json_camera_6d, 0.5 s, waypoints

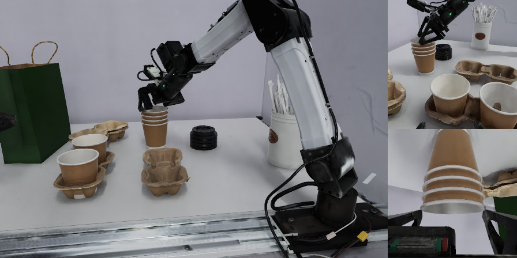R -129 -76 873, -53 41 74, -74 21 -64, 91. L -420 -19 616, 89 -10 44, 45 27 -85, 36. Camera 339, 0 -95 -31
{"right": {"position": [-0.129, -0.076, 0.873], "rotation": [0.422, 0.887, -0.189, -0.737, 0.213, -0.642], "gripper": 0.091}, "left": {"position": [-0.420, -0.019, 0.616], "rotation": [0.034, -0.958, -0.286, 0.446, 0.270, -0.853], "gripper": 0.036}}

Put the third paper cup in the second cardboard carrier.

{"right": {"position": [-0.129, -0.071, 0.872], "rotation": [0.435, 0.879, -0.196, -0.730, 0.217, -0.648], "gripper": 0.092}, "left": {"position": [-0.419, -0.019, 0.616], "rotation": [0.035, -0.957, -0.287, 0.444, 0.272, -0.854], "gripper": 0.036}}
